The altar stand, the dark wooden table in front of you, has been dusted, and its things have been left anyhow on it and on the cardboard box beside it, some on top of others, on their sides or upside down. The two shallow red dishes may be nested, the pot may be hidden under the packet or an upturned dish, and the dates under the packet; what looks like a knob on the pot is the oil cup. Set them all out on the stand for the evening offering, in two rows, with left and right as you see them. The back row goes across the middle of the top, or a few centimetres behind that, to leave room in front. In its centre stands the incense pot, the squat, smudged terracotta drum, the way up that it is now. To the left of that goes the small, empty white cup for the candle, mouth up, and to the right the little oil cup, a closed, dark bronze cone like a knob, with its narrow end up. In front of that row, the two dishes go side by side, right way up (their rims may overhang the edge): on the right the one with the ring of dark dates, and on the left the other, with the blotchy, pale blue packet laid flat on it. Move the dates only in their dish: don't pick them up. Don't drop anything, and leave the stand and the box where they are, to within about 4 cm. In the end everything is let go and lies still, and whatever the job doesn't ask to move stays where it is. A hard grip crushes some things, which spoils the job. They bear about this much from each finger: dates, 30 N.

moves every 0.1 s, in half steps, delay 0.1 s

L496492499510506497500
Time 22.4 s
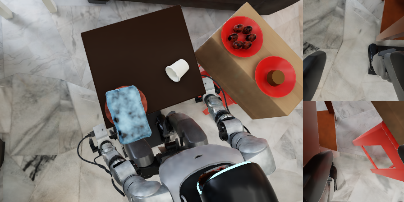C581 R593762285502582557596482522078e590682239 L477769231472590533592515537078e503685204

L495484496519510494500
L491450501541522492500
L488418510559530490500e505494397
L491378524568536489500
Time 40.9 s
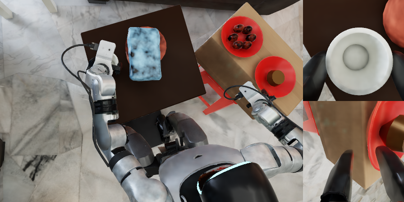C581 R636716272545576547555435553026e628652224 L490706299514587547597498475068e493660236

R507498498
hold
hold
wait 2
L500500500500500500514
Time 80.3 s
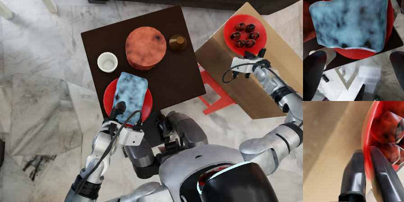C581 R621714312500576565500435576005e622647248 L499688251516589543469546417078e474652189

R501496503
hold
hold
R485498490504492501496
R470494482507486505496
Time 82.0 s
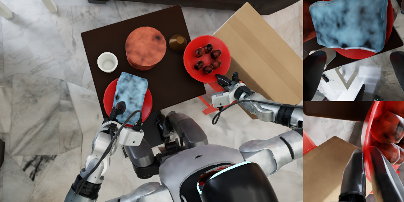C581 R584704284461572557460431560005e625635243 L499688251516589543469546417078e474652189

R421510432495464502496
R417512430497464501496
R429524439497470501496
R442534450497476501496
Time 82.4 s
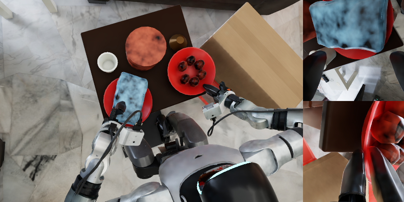C581 R571706275450572548450431552005e625640243 L499688251516589543469546417078e474652189

R468538471498486499496
R484538481498492499496
R493528485
R490520486
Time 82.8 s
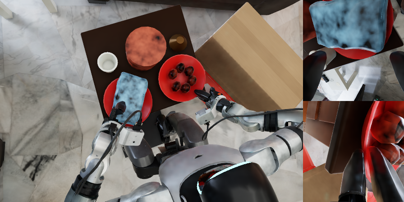C581 R569712273450573546446432550005e624647243 L499688251516589543469546417078e474652189

R487510484496496505496
R488508481494496504496
R491508479493496502496
R491508478493496502496
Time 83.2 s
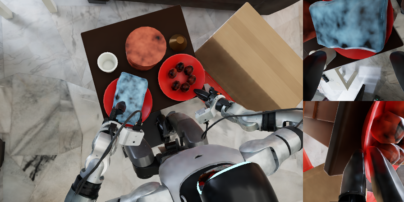C581 R568712274448572547447430548005e624648244 L499688251516589543469546417078e474652189

R491508478493496502496
R491508479493496502496
R493508480493498502496
R494508483494498500496
R497506484
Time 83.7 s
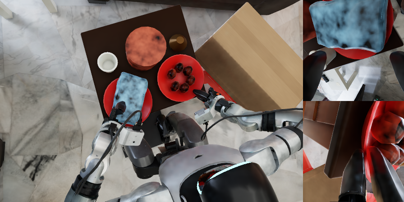C581 R567712273447571546447430548005e624649244 L499688251516589543469546417078e474652189

R500506487
R501506492
R502506494
R502504494
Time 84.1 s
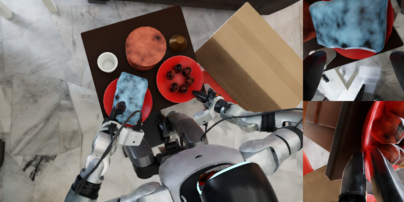C581 R567712272447571546447430548005e624649243 L499688251516589543469546417078e474652189

R501504496
R501502496
R501502498500500500516
R501502498500500500516
R502500501500500500512
R503496510
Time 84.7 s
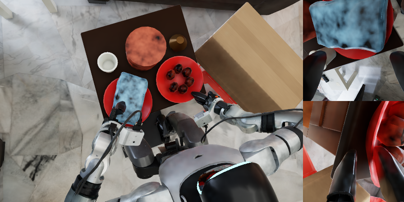C581 R567713270447573543446432550020e624649243 L499688251516589543469546417078e474652189

R503496510
R503496510
R503496510
R507486505 L492498493
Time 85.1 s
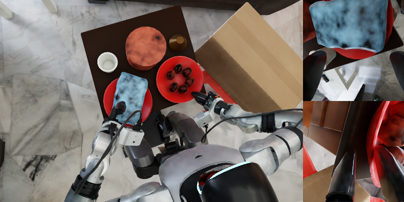C581 R567713271447573543446432549020e624648243 L499688251516589543469546417078e474652188

R511478498 L486496486
R524462481 L469490474
R531452469 L457482467
R544448463500500504540 L453476465
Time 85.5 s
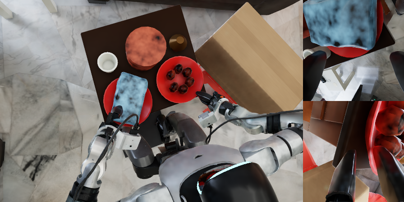C581 R574708269450574545445432549020e625640242 L494690245517590540470543415078e475651183

R546448462500498506540 L456470475510502502500
R537460471500498506540 L468476484507502503500
R522472476497500507526 L477484487
R504488482495500507514 L489490494
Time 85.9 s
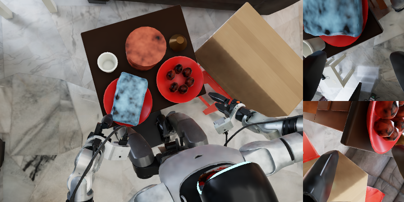C581 R581700265448572546445430547074e625627240 L488686241516589543469546417078e478650177

R502498488 L497496497
R499502491
R500502494
R500502494
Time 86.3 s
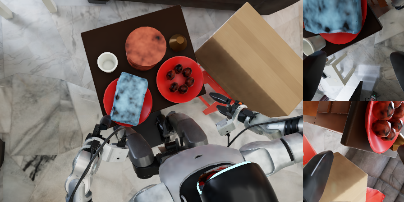C581 R581700264447572545446430547077e624625240 L488686241516589543468546417078e478650177

R500502494
R500502494
R501502496
hold
hold
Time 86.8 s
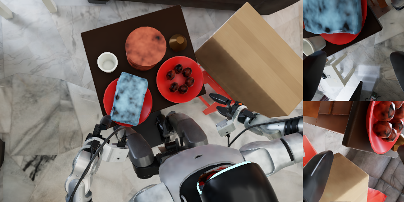C581 R581700264447572545446431548077e624625240 L488686241516589543468546417078e478650177

hold
hold
hold
hold
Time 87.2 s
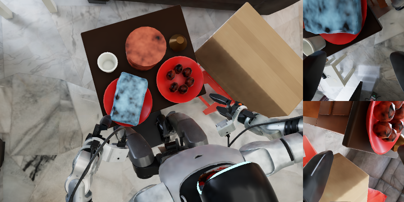C581 R581700264447572545446431548077e624625240 L488686241516589543469546417078e478650177

hold
hold
hold
hold
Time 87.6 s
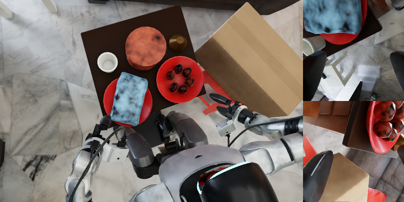C581 R581700264447572545446431548077e624625240 L488686241516589543469546417078e478650177

hold
hold
hold
hold
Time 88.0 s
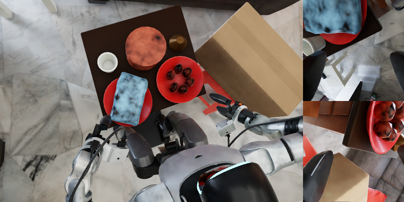C581 R581700264447572545446431548077e624625240 L488686241516589543469546417078e478650177

done
